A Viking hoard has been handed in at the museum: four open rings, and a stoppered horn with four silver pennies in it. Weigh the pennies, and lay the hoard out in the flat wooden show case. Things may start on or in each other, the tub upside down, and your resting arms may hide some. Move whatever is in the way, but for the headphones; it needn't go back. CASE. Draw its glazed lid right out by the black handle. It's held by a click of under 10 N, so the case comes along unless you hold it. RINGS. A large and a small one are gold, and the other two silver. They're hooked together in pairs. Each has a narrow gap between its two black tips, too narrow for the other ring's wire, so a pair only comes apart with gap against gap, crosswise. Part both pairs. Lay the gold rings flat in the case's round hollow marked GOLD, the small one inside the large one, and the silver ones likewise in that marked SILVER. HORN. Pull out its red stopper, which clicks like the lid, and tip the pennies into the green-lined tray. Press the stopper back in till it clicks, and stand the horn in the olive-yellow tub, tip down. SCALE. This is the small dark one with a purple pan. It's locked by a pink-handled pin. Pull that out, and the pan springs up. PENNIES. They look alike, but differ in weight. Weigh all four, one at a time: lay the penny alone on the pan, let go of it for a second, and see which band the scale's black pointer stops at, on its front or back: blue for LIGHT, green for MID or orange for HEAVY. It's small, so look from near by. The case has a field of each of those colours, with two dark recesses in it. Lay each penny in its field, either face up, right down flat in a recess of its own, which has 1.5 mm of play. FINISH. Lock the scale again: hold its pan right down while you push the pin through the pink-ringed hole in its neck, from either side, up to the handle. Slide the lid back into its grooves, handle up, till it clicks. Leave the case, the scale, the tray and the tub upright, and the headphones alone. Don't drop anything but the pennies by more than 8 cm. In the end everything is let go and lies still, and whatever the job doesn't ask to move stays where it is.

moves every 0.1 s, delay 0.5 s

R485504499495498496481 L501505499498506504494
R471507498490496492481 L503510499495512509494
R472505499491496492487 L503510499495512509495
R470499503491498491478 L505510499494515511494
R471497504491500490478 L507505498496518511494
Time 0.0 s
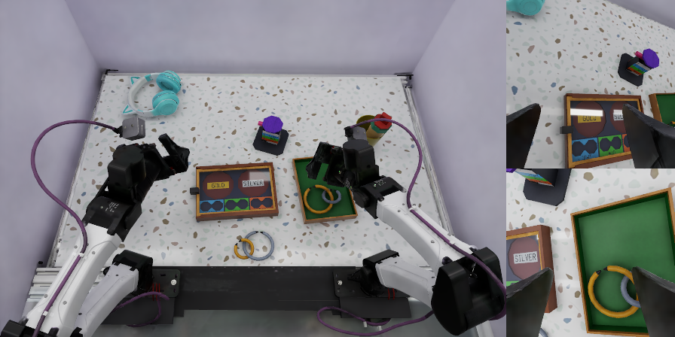C561 R554711371478563575594534498088 L454686368516537592592461500087

R474497505491501491484 L506499499498516510495
R469501502489499489478 L507497500499518510493
R471503499488500488479 L508497499498519511493
R474501501490500489485 L506496500499517510495
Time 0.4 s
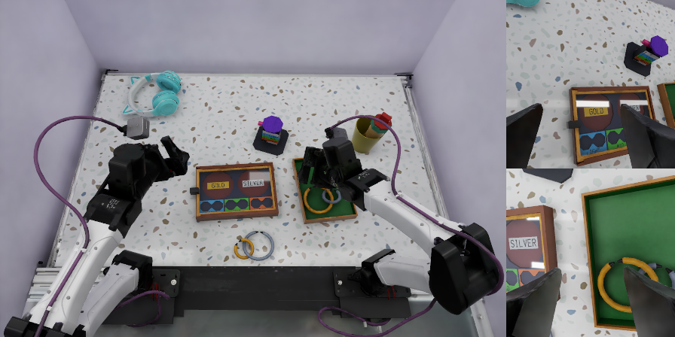C561 R546716369477572565596528503066 L454691367519544588594466496082

R470504498488499488500 L506497500498518511493
R472506496486499486500 L506500499497520512494
R478503499489499488500 L505497500498517509495
R486513497492500491500 L507498500498519510493
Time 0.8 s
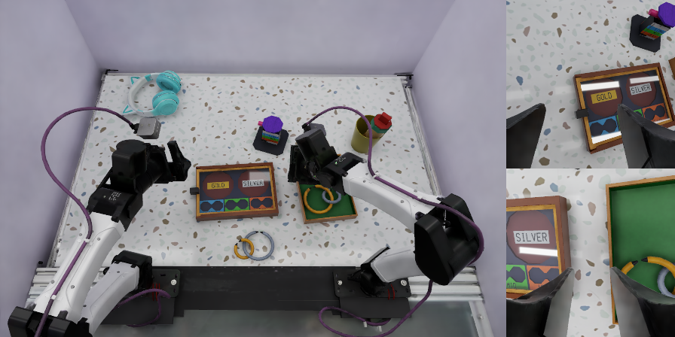C561 R536718370482581556598519504035 L455695366527552581596475485074

R498523495495501493500 L508500498497521511493
R501517498498502495500 L509503498496524514490
R501511501500502496500 L509504498495526514494
R500503502502502498500 L509506497495526515490
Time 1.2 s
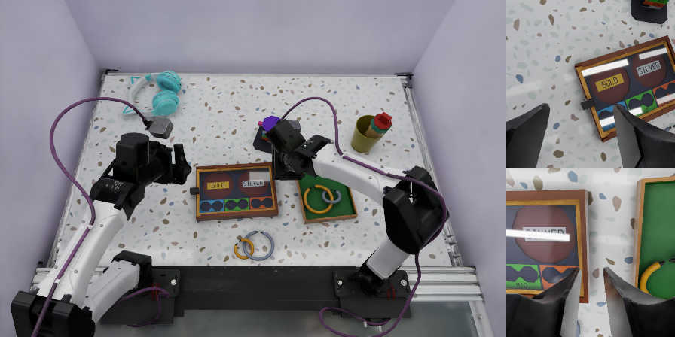C561 R524720370489589544599509507027 L456699365533561572594484471067

R500499503503502499500 L510506495494527515493
R500499503502502499500 L511506494494527515490
R500499503502502499500 L510506495494527514493
R500499502 L509507495494527514490
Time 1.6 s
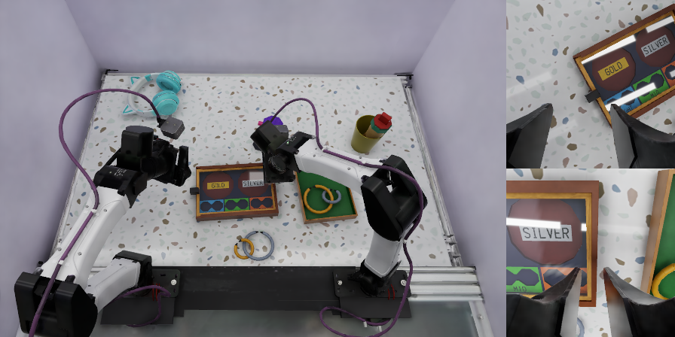C561 R521726368494592538600504508027 L457702365536568564591491459060

L508508495493527514493
L508508495493526515491
L506508495493526515494
L504509495493525516495
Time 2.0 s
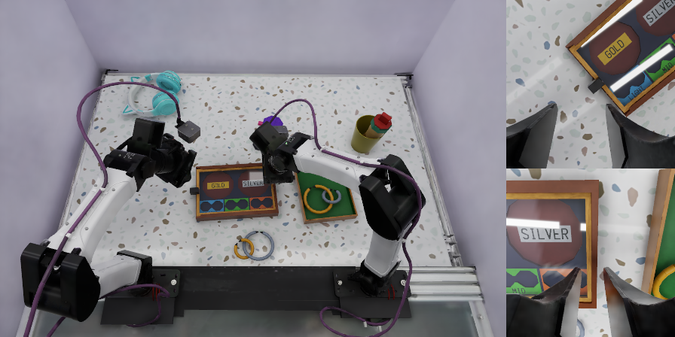C561 R521727368495592538600503508027 L459707364537580547578501438049

L502509495493525516500
L502509496493524516500
L502509496493524516500
L501509496492524517500
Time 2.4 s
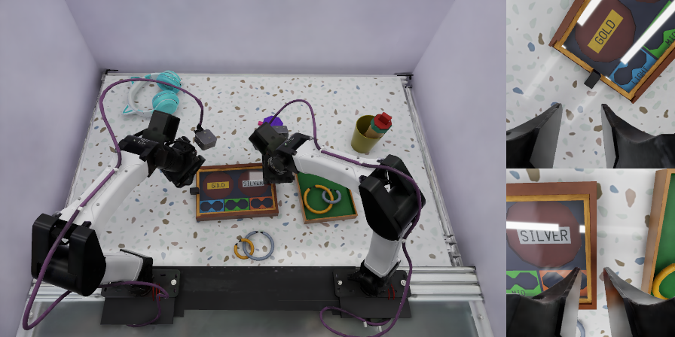C561 R522726369496592539600502506027 L461712363535588531561504420039

L500509496492525517500
L499508496492523516500
L498508495492522515500
L497508496495516511500
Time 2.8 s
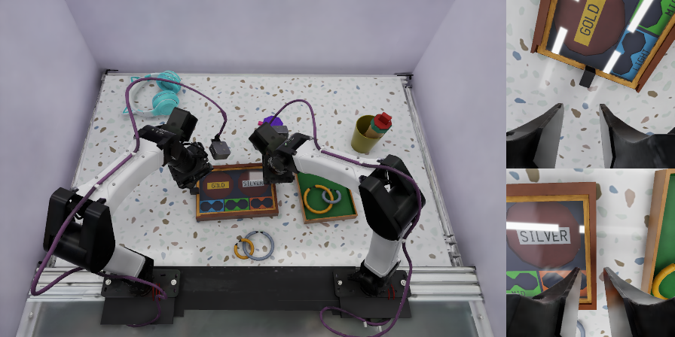C561 R522726369496592539600502506027 L462717361527595516540504408037

L497507497497510507500
L497506498498506504500
L498507497498503503500
L499509497498503502500
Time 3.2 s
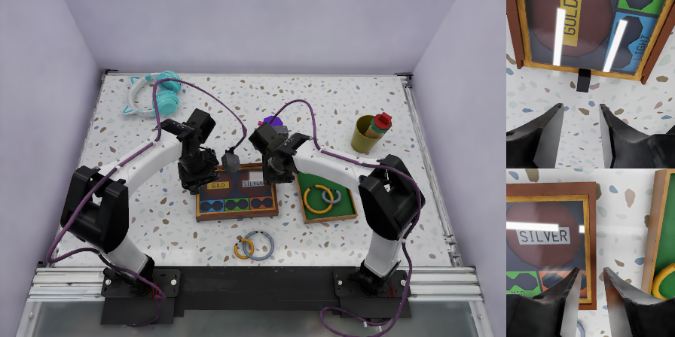C561 R522727369496592539600501506027 L463721361514599504518501402037

L499511496498502502500
L499512496499502501500
L500510497
L500507497
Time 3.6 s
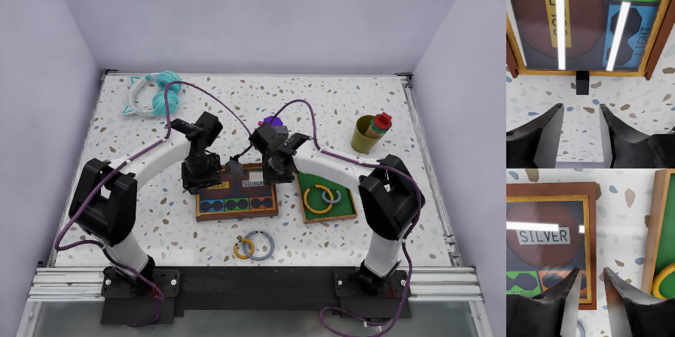C561 R522727369496592539600501506027 L463724361508600501509500400037

L501503498
L500503498
L500503497498502502500
L499503496498502502500
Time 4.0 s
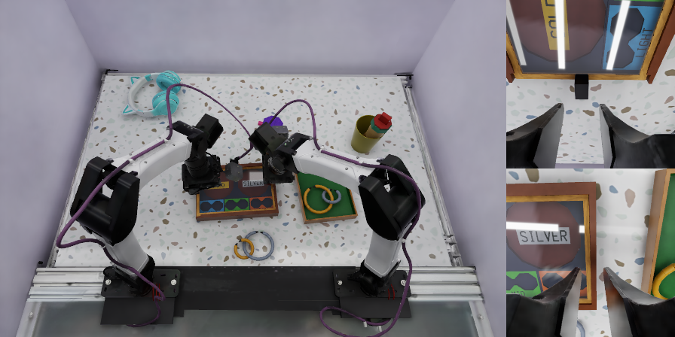C561 R522727369496592539600501506027 L463726361508600500509499400037

L499502496498502501500
L499500497
L498500497
L498500497
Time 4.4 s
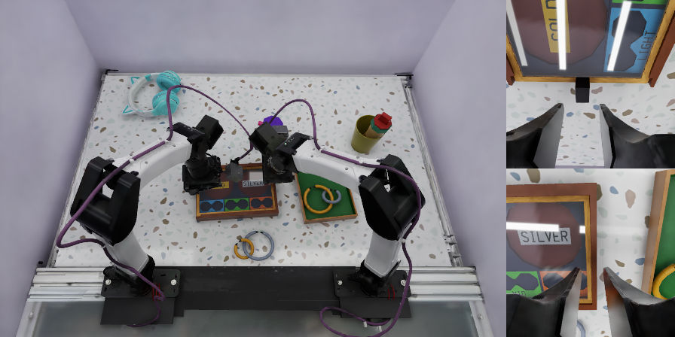C561 R521726369496592539600502506027 L463727361508600501509500400037

L498500497
L498500497
L499500498
L499500498
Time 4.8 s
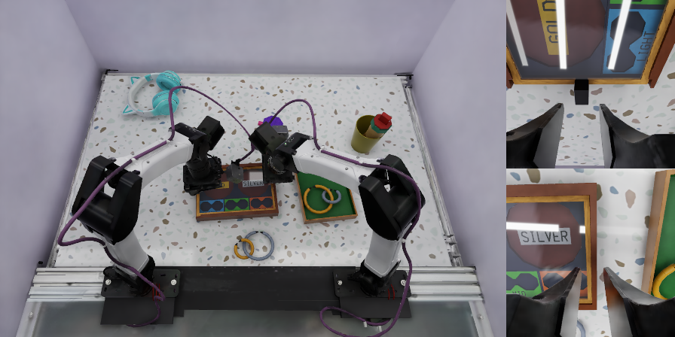C561 R521726369496592539600502506027 L463728361507600500507500400037

hold
hold
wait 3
R501505501 L501504500
R501509501 L501508501
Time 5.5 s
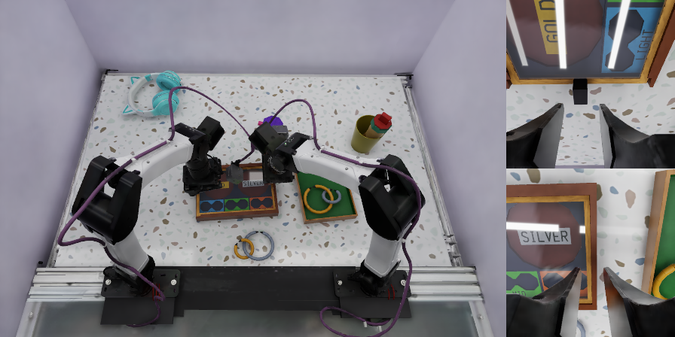C561 R521726369496592539600502506027 L463728360507600499507499400037

R501512502 L501510501
R502514501500500500500 L503511503
R504515499 L504510505
R505516497 L505511507
R506518495 L505511507
R506516495 L505509507
R506514495 L505506507
R506511495 L505503507503500499500
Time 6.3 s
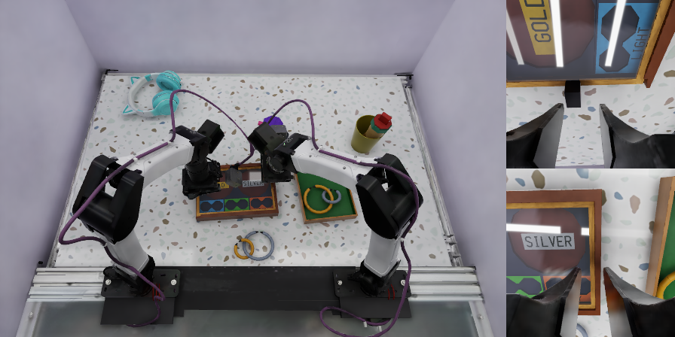C561 R520727370495591540600503506027 L462730358505600497507497400037

R506510495 L505502507503500499500
R507510494 L504502507
R507510494 L503502506
R507508494 L503502506
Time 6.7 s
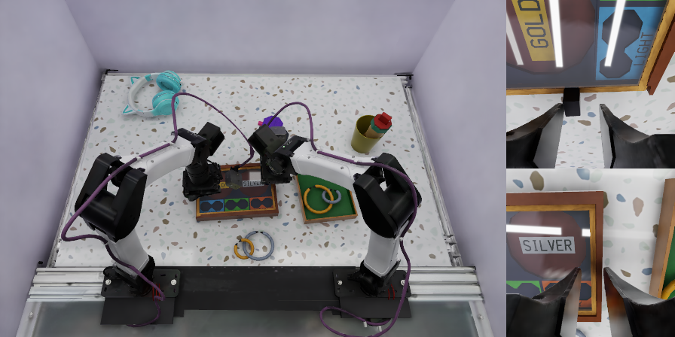C561 R520730370494591541600503506027 L462732358505600497507496400037

R504504497 L502501504
R502501499 L501501502
R500500501500500501473 L500500501500499500463
R500499501501500501473 L500500500500499500463
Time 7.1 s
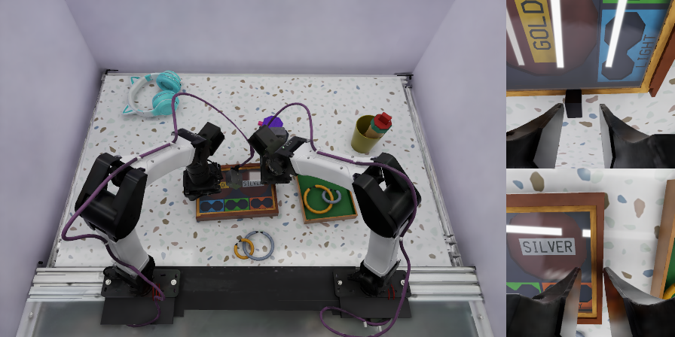C561 R520731370494591541600503506027 L462733359506600498507497400037

R500499501501500501484 L500500500500500501477
R500499501500501501494 L500500499500500500485
R500499500500501501494 L500500499500500500485
R500499501500501501494 L500500499500500500485
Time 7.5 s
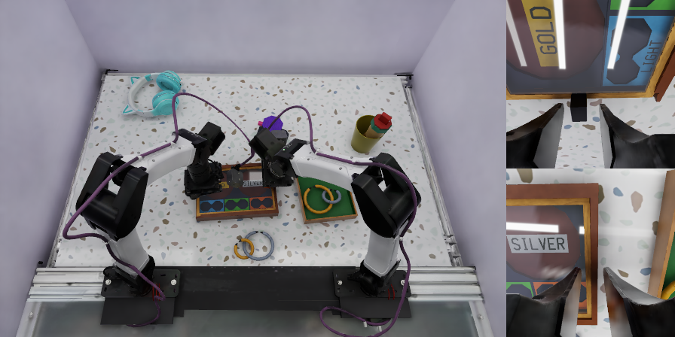C561 R521732369496592539600502507022 L463733360507600499507499400030

R500499500
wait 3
L493500500
L486500499500499500490
L478499499
L473499497
L459499496
L449499495498500503490
R503500500 L438499494498501505490
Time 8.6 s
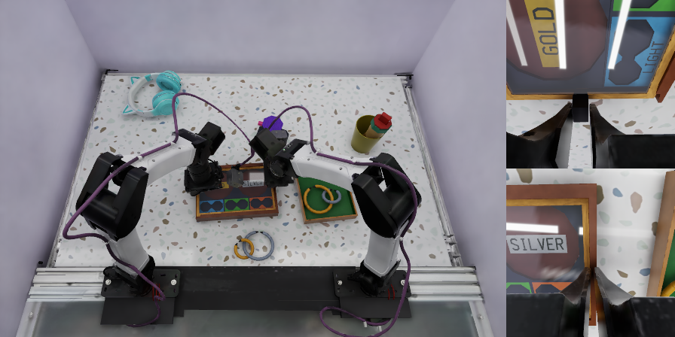C561 R522732369496592539600502507007 L463733360507600500507499400016

R509500499500501495494 L431498492498501507490
R515501498500501492494 L432498490498501509490
R515502498500500492494 L437497490498501508490
R513501499500500493494 L442497492498501507490
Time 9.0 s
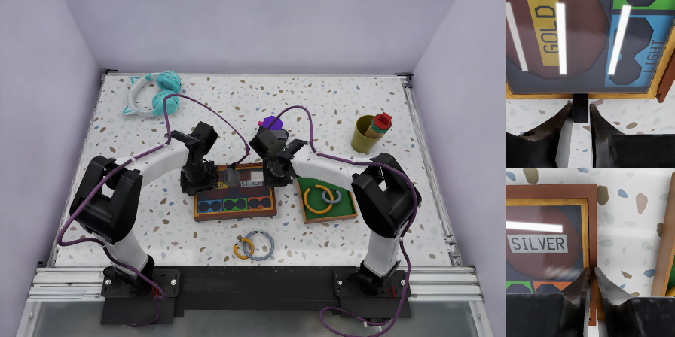C561 R520732369492592539600505507007 L461734360513599501508500400016

R510501499500500495494 L444496492498501506490
R508500499500500496494 L443496491498501505490
R507500499500499496494 L442496490498500505490
R504500499 L443495490499500505490
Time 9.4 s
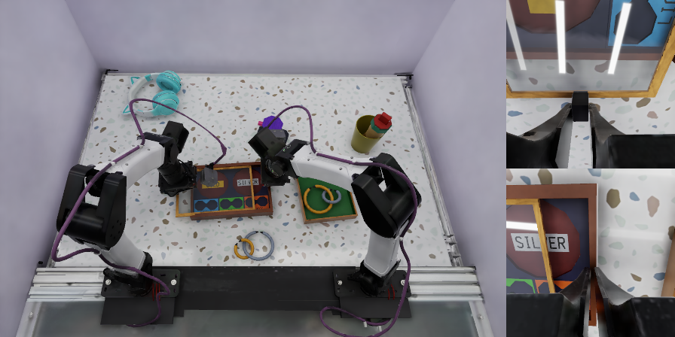C561 R518732370490591540599508507007 L445734360513599501508500400016

L443495490499501504490
L446495490499501504490
L451495491499501504490
R497500499 L468495494499502503490
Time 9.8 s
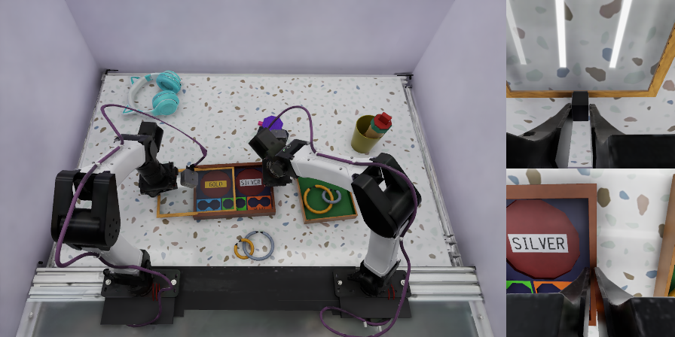C561 R520732370493591540600505506007 L431734359512599500507499400016

R496500499 L474495496499502502490
R496500499 L476495497499502502490
R496500499 L474495497499502502490
R496500499 L475494499499502502490
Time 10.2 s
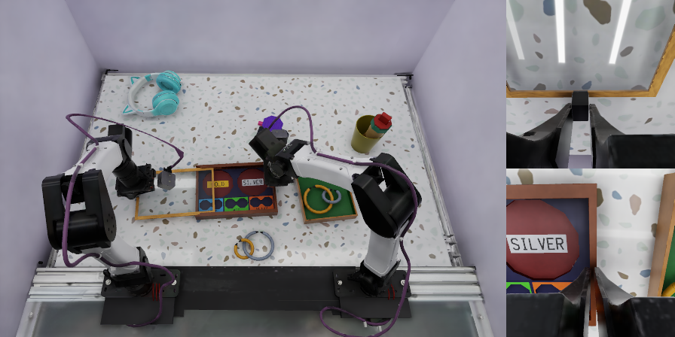C561 R522732370496591541600502506007 L416734357510599500509500400016

R496500500 L479493500499503502490
R496500500 L481493501499503502490
R496500500 L482493500
R496500500 L482493499
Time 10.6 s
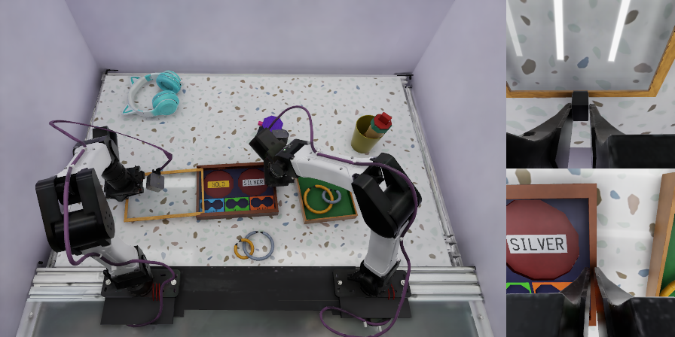C561 R522732370496591541600501506007 L409734356510600500509500400016

R496500500 L482493499
R496500500 L484493500
R496500500 L488492502
R496500500 L492492502
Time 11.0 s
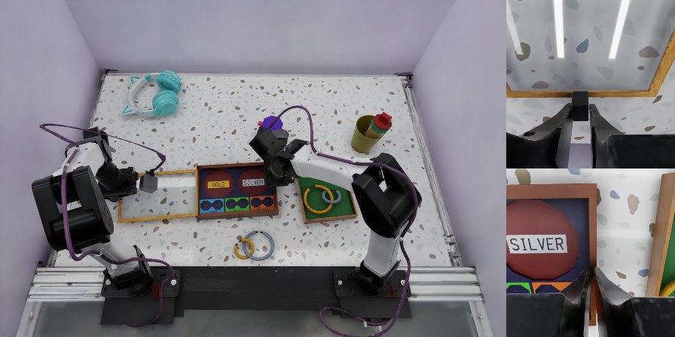C561 R522732370496591541600501506007 L405735356509600500508500400016

R496500499 L494492502
R497500499 L494492502
R497500499 L494492502
R497500499 L495493501
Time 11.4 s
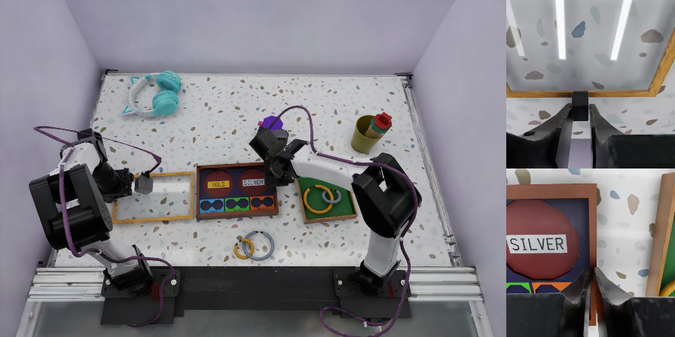C561 R522732370496591541600501507007 L401735355507600499507499400016

R498500499 L498496499
R498500499 L500499497
L501500498
hold
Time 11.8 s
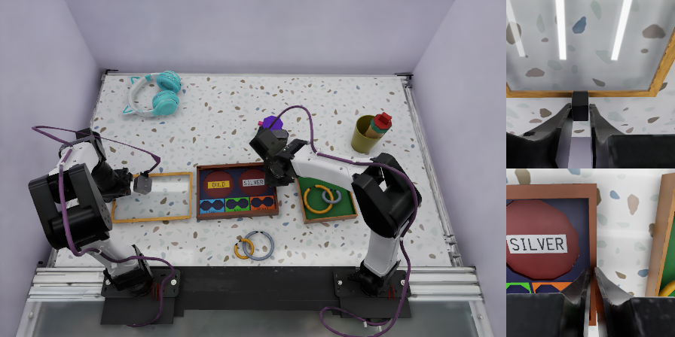C561 R522732370496591540600501507007 L400734355507600499507499400016

hold
hold
hold
hold
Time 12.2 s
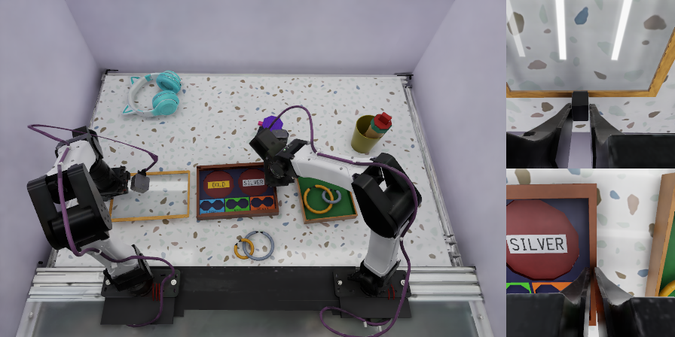C561 R522732370496591540600501507007 L399733355507600499507499400016

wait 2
R499500500500501501520 L500504501
R499500500500501501520 L500509500
R499495500500501501518 L500511500
R498489505 L500512499
R497486507504501501500 L501512497
R496483509505501502500 L502512496
R496481510505501502500 L502512495
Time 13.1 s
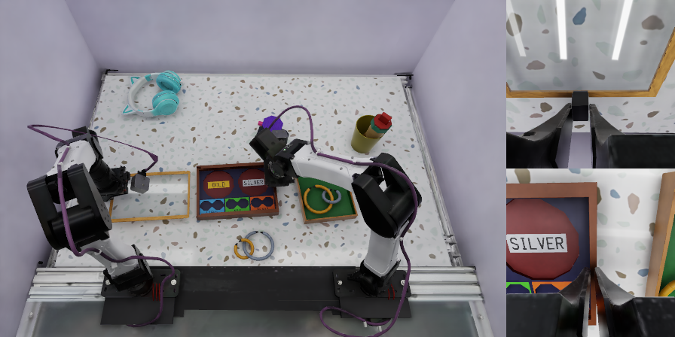C561 R522733369496592539600501507016 L399733355507600499506498400016

R497481510505502502500 L502512495
R496483511506502503500 L502513495
R496486510506501503500 L503514494
R496487510506501503500 L503512494
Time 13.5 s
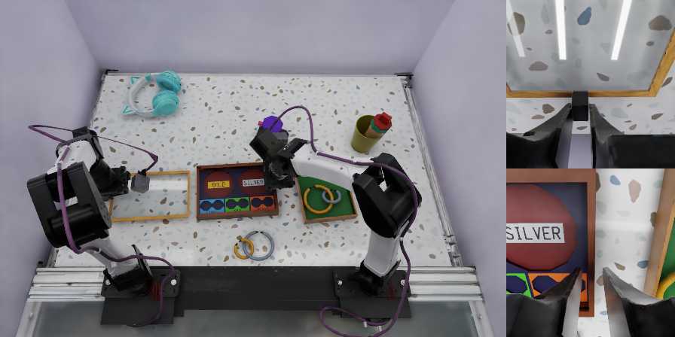C561 R523733367497593535600501508026 L399734356507600499506499400016

R496487510506501503500 L502510495
R496487510507502503500 L502508495
R496488510506502502500 L502508495
R497491510506502502500 L502508495500500499521
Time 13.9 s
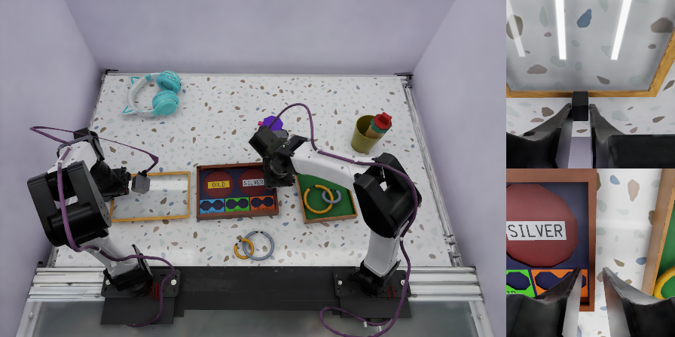C561 R522731367497594535600500508026 L399735356507600500506499400016

R498496509504501501500 L502508495499500499521
R499499506503501500500 L502506495499500499519
R500501504 L502504498
R500501503 L501502499
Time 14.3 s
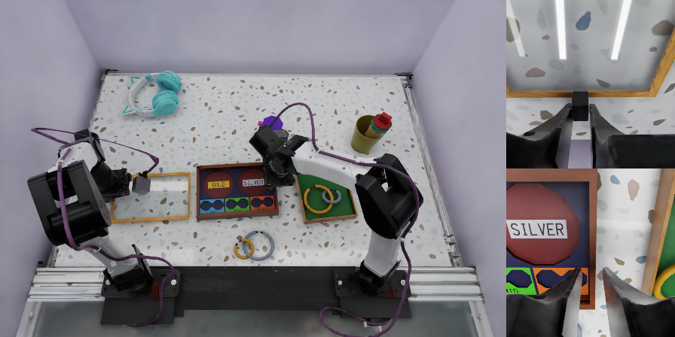C561 R522729367496593535600501508026 L399737356507600499506499400016

L501502500
hold
hold
R501502499
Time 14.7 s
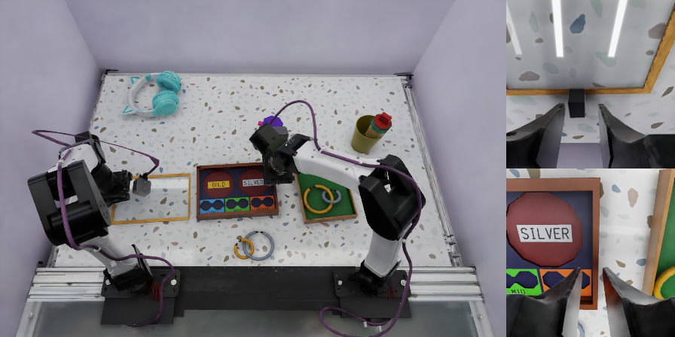C561 R521727369495592539600503507026 L399738355507600499507498400034

hold
hold
R501502499
hold
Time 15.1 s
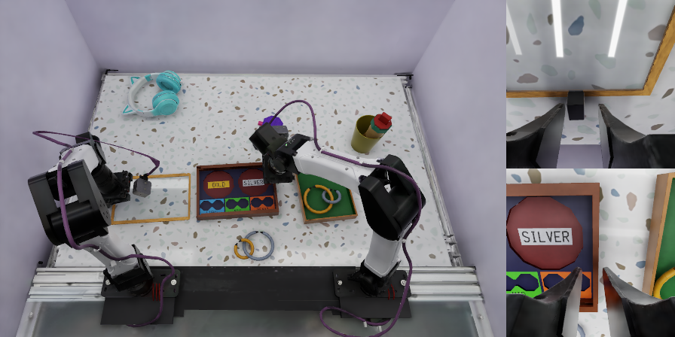C561 R521727369495592540600502507026 L399738355507600499507498400034

hold
R500502499
R500501499
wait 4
R506488506505505502500 L503484501
R512473513511510505500 L505469502
R515464518515513507500 L518463504501499501484
R518458520517515508500 L530460507502497501484
R518462519517514507500 L541465505501496501487
R518469517515514505500 L545475499499491501500
R519473516514513504500 L545482495498486501500
R519472517514514504500 L546485492499483502500
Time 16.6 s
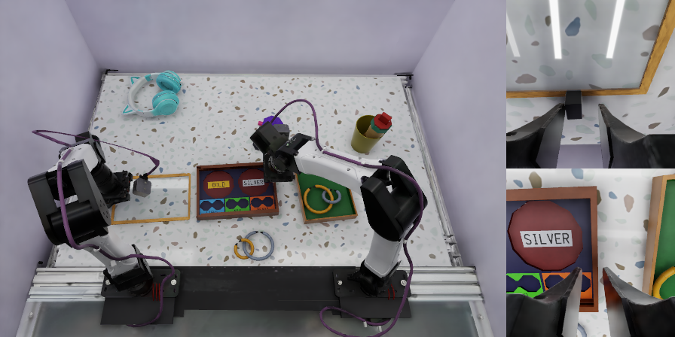C561 R522724371495590543600504503026 L400737354508600498507497400033

R516479513511511503500 L532487493500485502500
R516477513511511504495 L531490491500485502500
R516476514512511504495 L533493488499485502500
R518472516514512505500 L541494486499485502500
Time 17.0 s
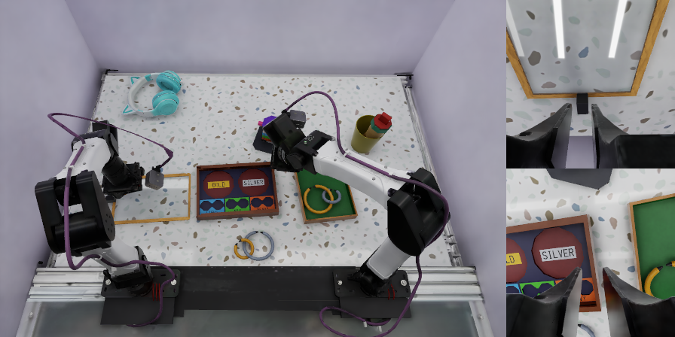C561 R526712376494581558599513492026 L412729356507600498507498400020

R515478513511510504500 L532495488499489502500
R515476513512511505500 L530495488499487502500
R516476514512511505500 L532495488500486502500
R517471516514513505500 L540495487500486503500
